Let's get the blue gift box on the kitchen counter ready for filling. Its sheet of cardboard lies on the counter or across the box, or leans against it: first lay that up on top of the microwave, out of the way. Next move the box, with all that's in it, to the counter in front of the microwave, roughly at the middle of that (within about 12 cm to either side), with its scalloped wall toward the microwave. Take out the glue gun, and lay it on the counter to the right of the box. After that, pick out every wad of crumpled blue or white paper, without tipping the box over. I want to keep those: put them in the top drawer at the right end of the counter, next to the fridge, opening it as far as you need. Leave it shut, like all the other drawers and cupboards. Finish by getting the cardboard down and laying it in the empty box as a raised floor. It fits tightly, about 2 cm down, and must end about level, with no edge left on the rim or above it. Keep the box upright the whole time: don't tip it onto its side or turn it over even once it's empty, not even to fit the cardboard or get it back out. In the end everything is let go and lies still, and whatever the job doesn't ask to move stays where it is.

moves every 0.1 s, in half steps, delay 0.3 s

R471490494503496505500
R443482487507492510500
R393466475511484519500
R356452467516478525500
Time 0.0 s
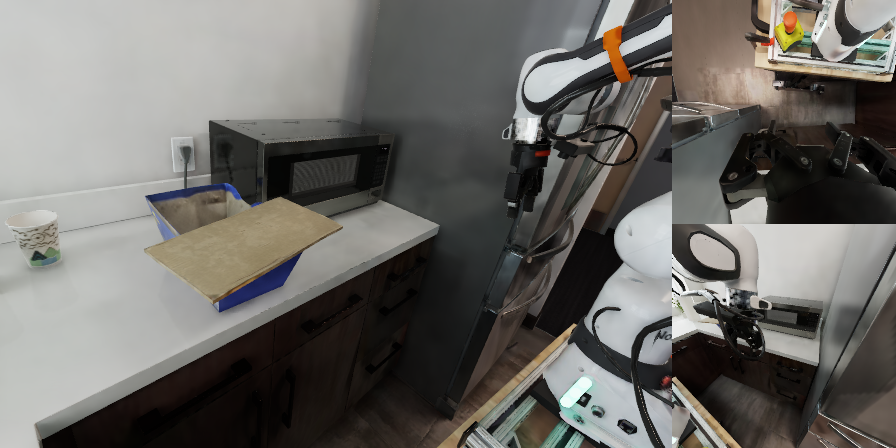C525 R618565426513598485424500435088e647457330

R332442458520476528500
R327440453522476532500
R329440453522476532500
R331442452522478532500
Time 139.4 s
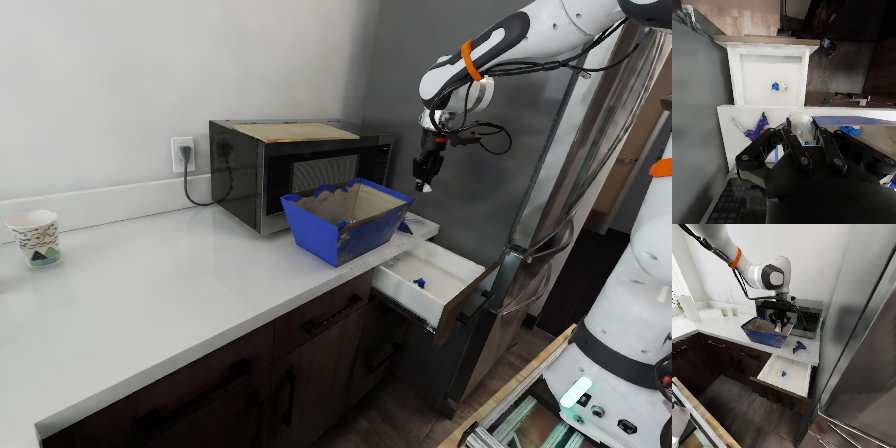C525 R576573480502600498430500429037e614459380

R564672500504498505490
R564682505504498505490
R563684508504498505490
R562686508
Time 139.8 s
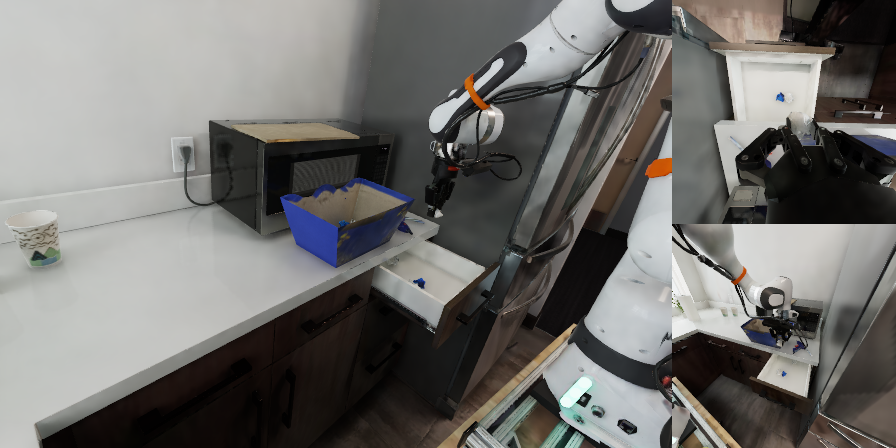C525 R588592478502600498430500429037e614461384

R552684511
R543684511
R527678514
R512672521
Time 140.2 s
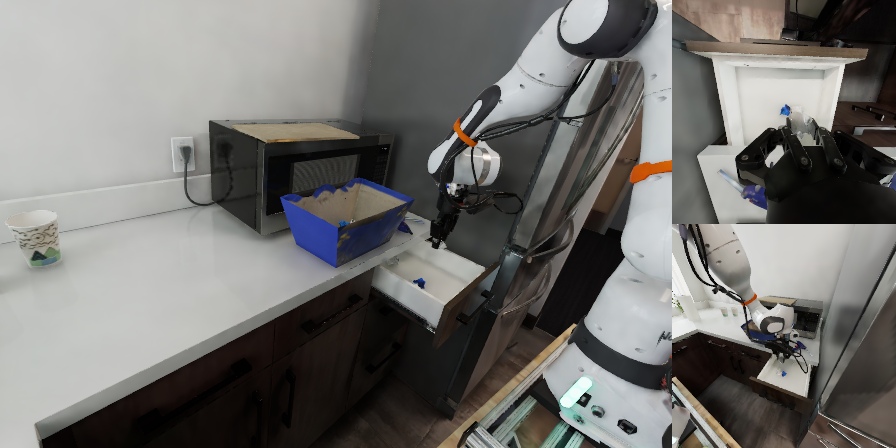C525 R598618476501600498430499429037e609469397

R502642523
R499616525504500505490
R499574525506500504515
R500542524506500504515
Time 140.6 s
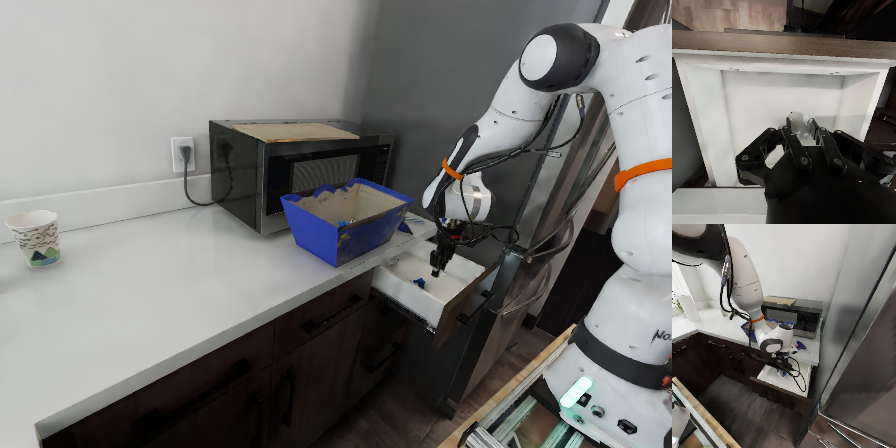C525 R603644475501600498430499428037e606484412

R500520522506500504515
R500510518506500504509
R501508515504500505500
R502510510504500505500
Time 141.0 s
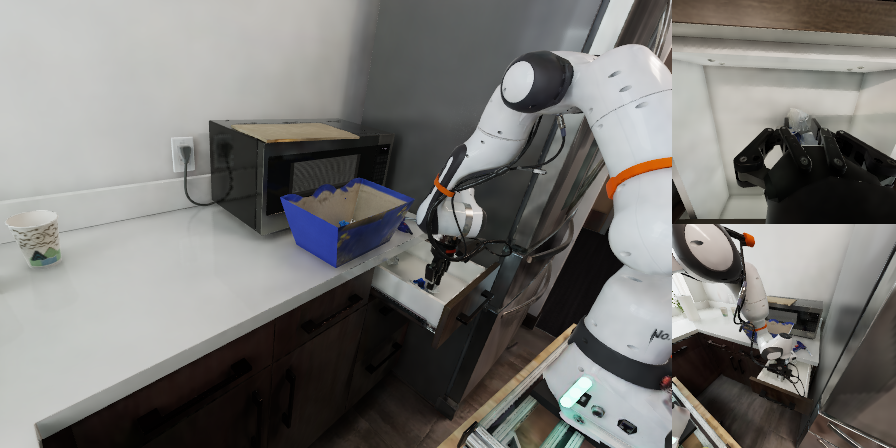C525 R602652476502600497430499428048e605491417

R504510509
R504510505
R502508504
R499504503
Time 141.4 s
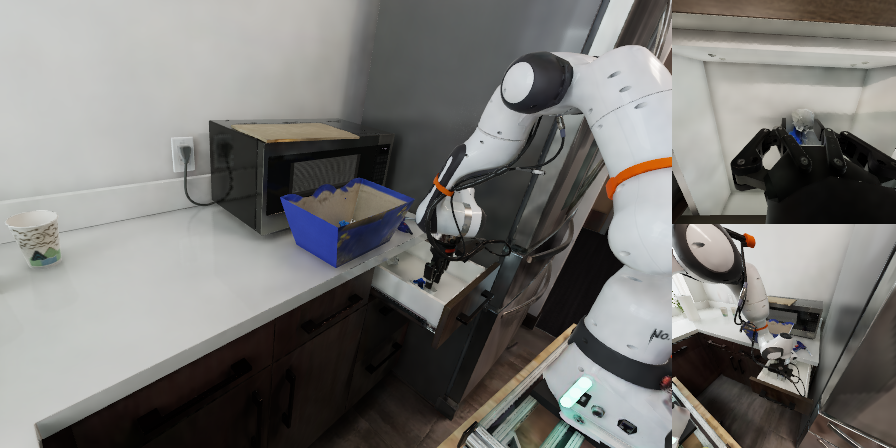C525 R602653477500600499430499428052e605492418

hold
hold
hold
hold
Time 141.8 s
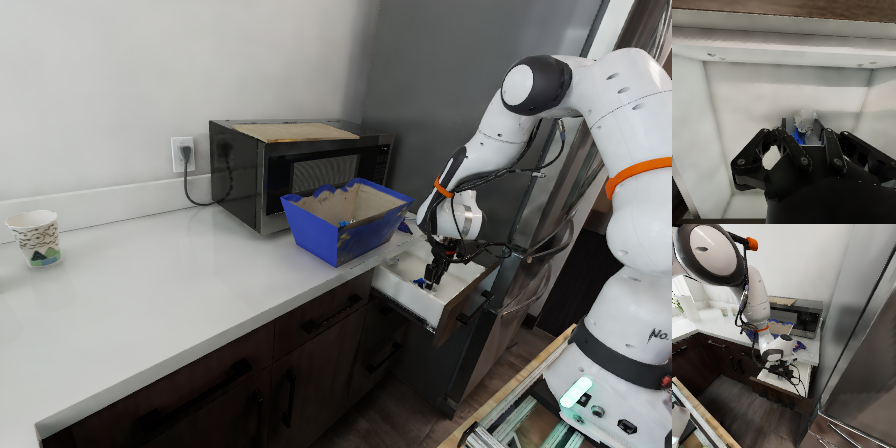C525 R603654478500600500430499428052e606493419

hold
R504472498
R507444497
R535436481496500495500
R563432461492500493500
R585450437489500490500
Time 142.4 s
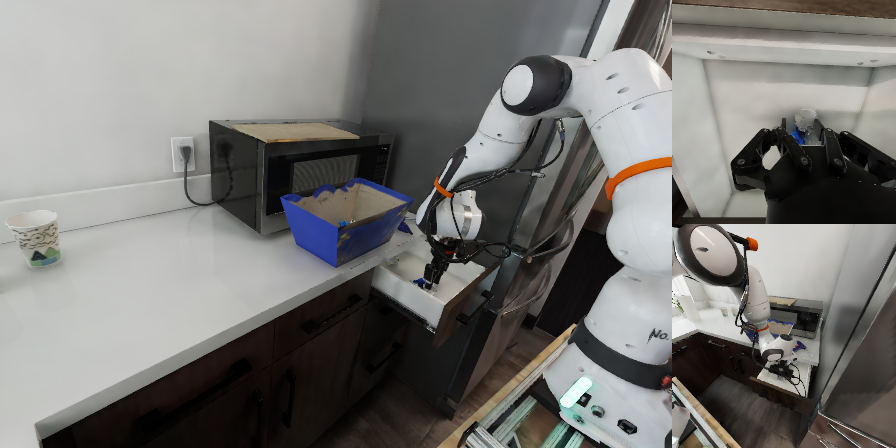C525 R602653479499600501430500428052e606492418

R594468422486498489500
R582484421488498493500
R569494425489498496500
R543490446492498497500
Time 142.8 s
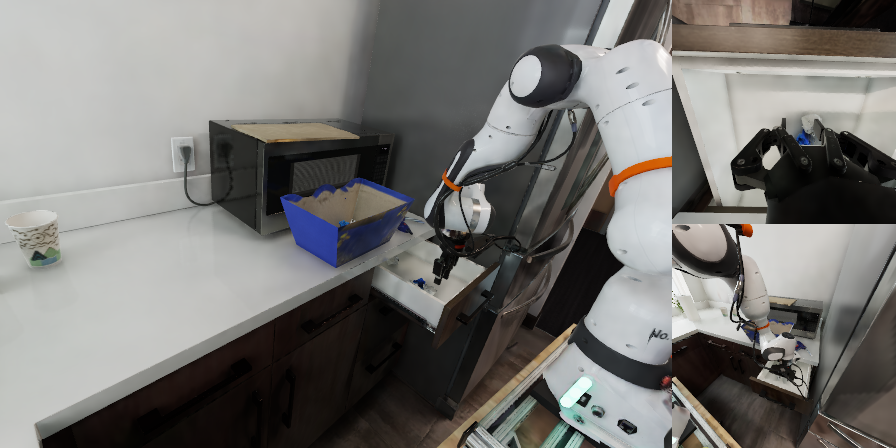C525 R611648477502600500429501429052e608488416

R523486465
R508480479
R503480483
R502480486
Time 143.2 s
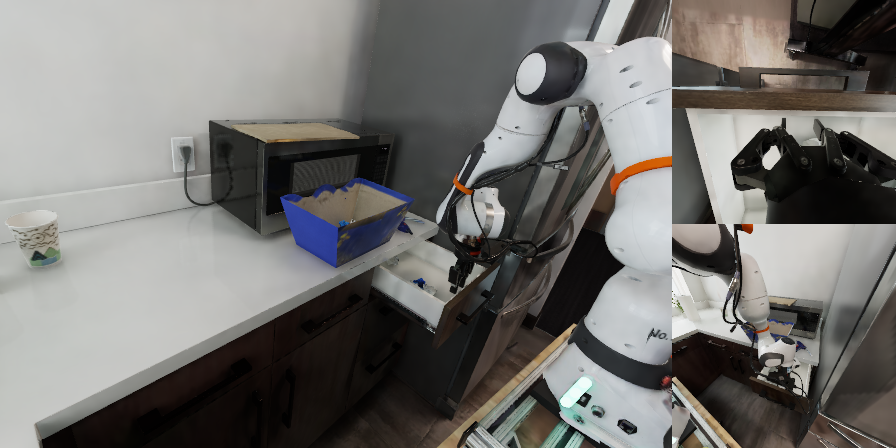C525 R620649469504600495429500429052e610487416

R504480485
R502482486
R504486489
R504492494
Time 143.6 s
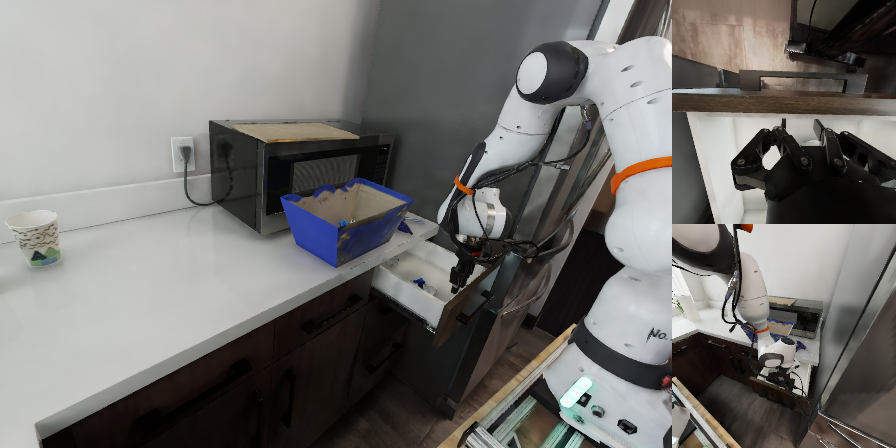C525 R621648468504600495430499428052e611486415

R504498498
hold
R499504503
R499504503
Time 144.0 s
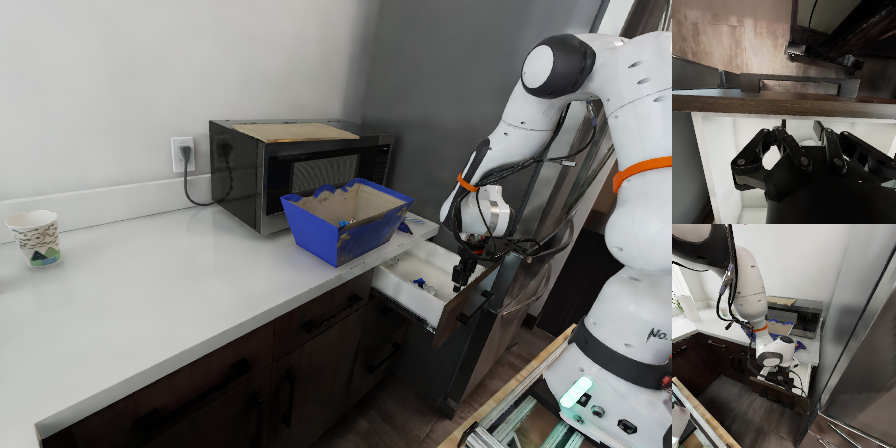C525 R621646467505600495431499428052e611484414

R499504503
R499504503
R499504503
R499504503
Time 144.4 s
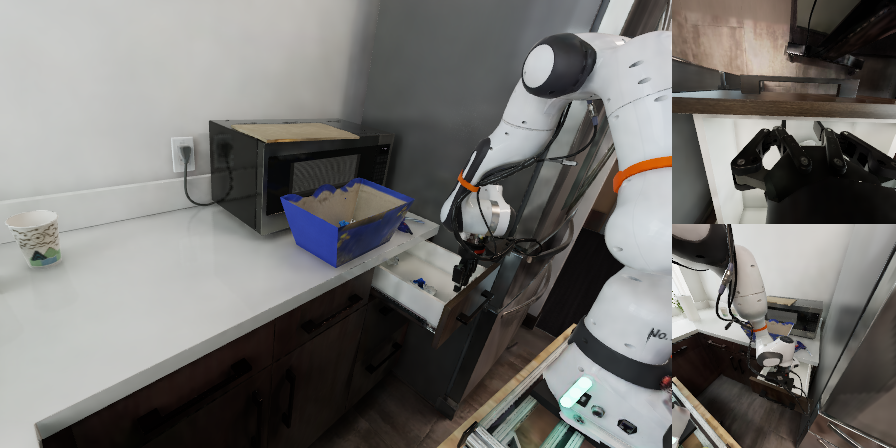C525 R621646467505600495430500429052e611484414

R499504503
R499504503
R501504502
R501504502
R501504502
R501504502
R499504503
R499504503
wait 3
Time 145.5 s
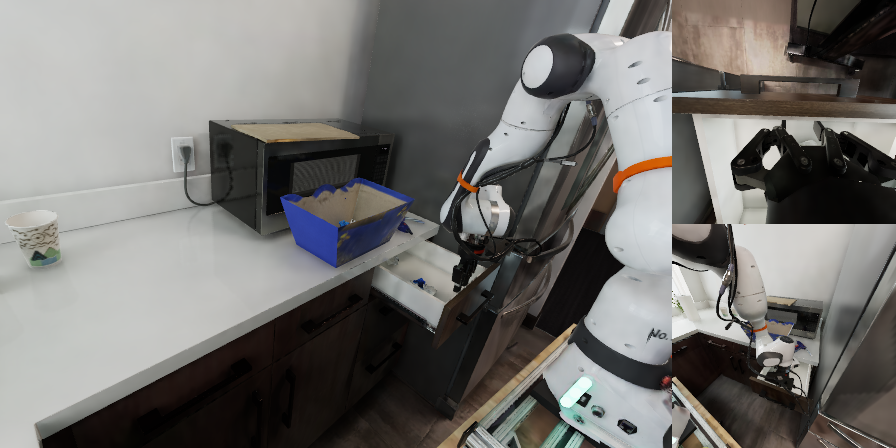C525 R621646467505600495430500429052e611484414

R504498494
R510498489
R516498482
R518498478
R521498475
R523496474
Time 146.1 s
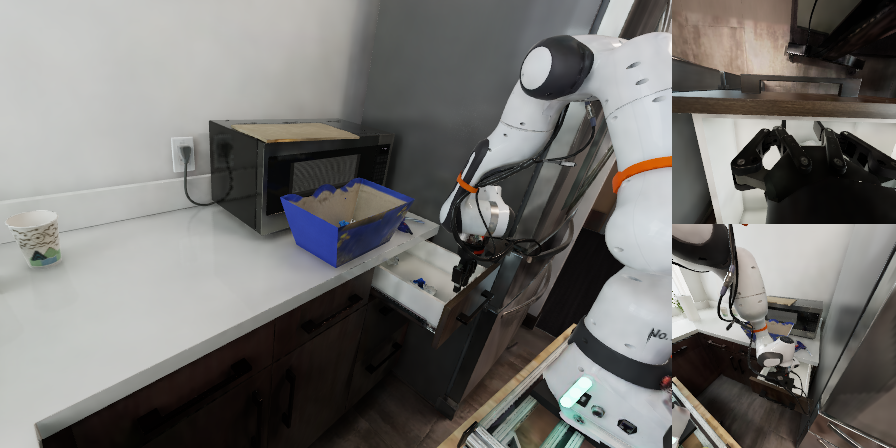C525 R621647467505600495430500429052e611484414

R526496470
R530496466
R535496461
R537494461
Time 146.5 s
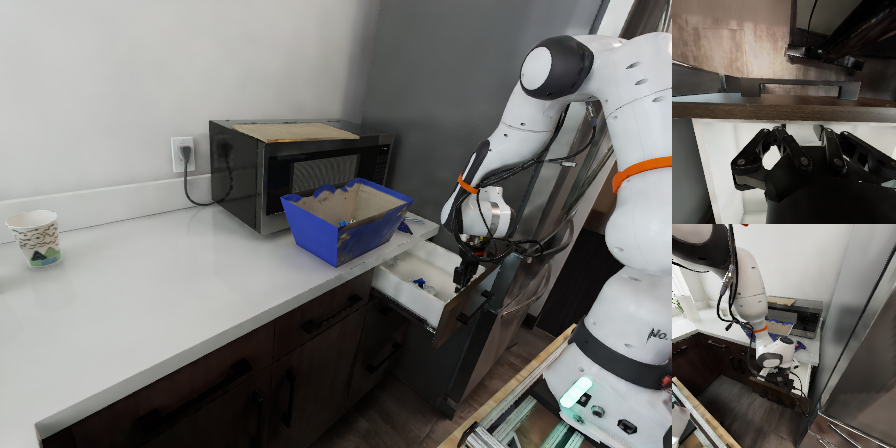C525 R622647466506600494430500429052e611484414

R536492459
R534490460
R531488459
R529486459
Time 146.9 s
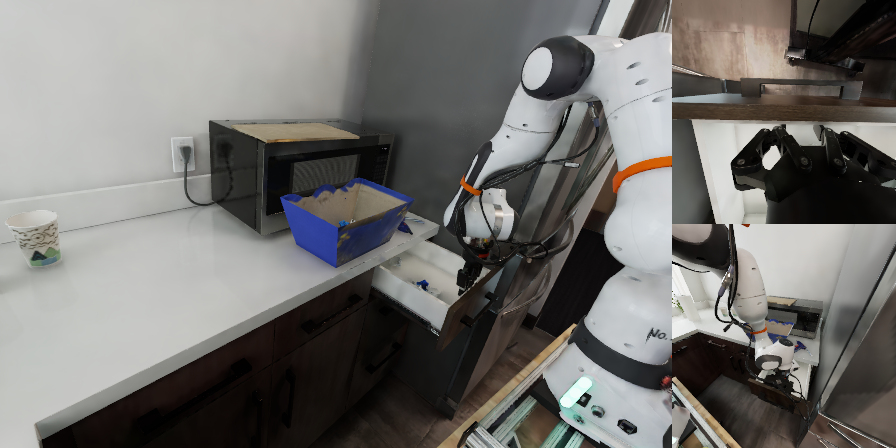C525 R626648464506600494429500429052e612484414

R529486459
R528486460
R528486460
R529484459
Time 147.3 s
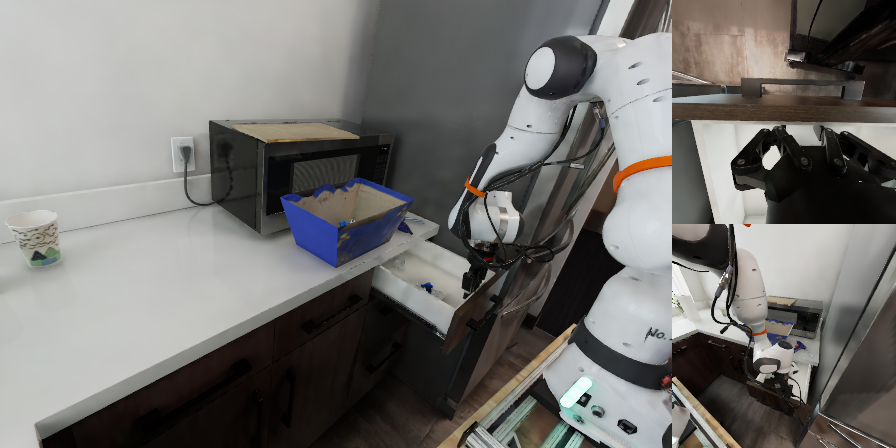C525 R629649461506600494429500429052e614484415

R529484458
R529484458
R529484458
R529484458
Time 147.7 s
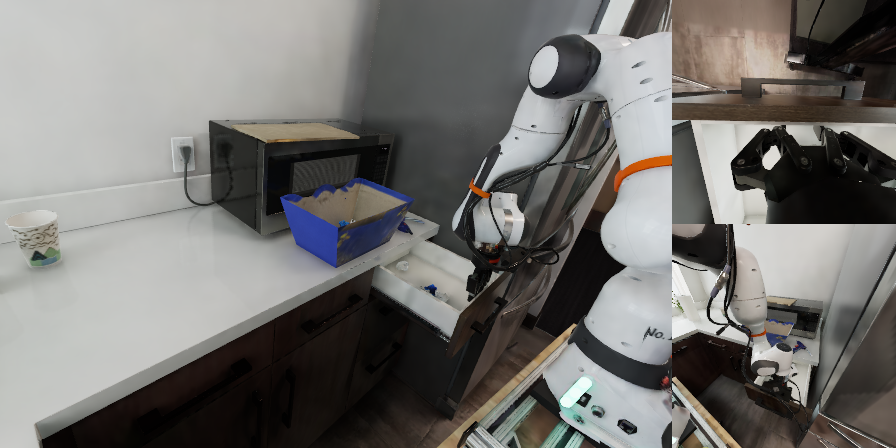C525 R631649459506600494429500429052e616483415

R529484458
R528484460
R528484460
R528484460
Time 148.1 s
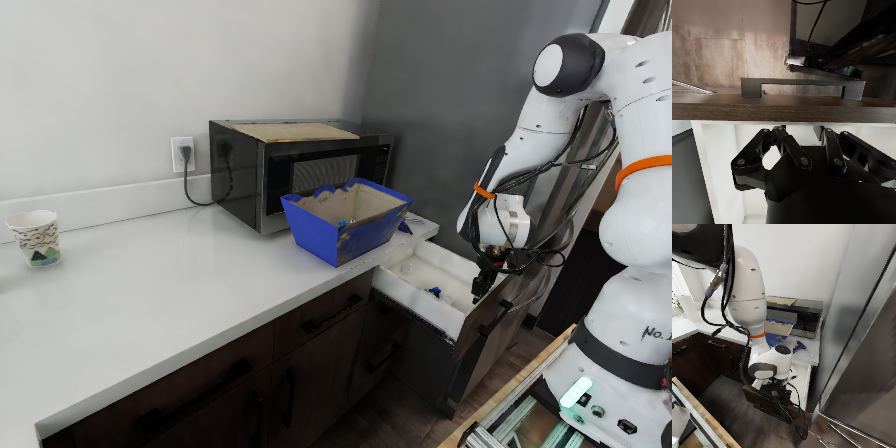C525 R634649456506600494429500429052e618483414

R527484459
R528484460
R523484465
R521484466
